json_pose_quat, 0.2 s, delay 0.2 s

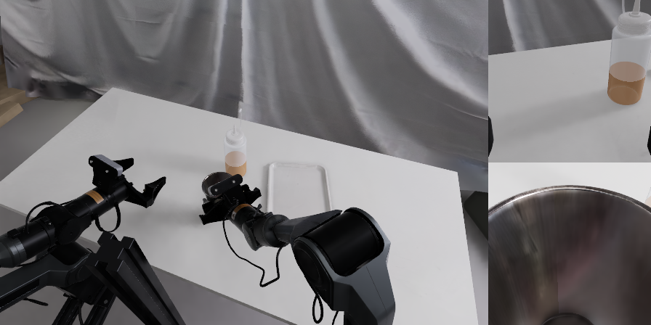R 289 85 107, 53 69 -50, 79 -61 1, 78. L 233 260 191, 95 -13 -28, -16 -98 -8, 99. Camera -108 -143 748, 62 25 -75, 37 -93 0
{"right": {"position": [0.289, 0.085, 0.107], "rotation": [0.219, -0.775, -0.383, -0.451], "gripper": 0.078}, "left": {"position": [0.233, 0.260, 0.191], "rotation": [0.017, 0.797, -0.088, 0.598], "gripper": 0.099}}

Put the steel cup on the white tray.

{"right": {"position": [0.269, 0.032, 0.112], "rotation": [0.220, -0.771, -0.368, -0.470], "gripper": 0.036}, "left": {"position": [0.289, 0.220, 0.179], "rotation": [0.065, 0.802, -0.128, 0.580]}}
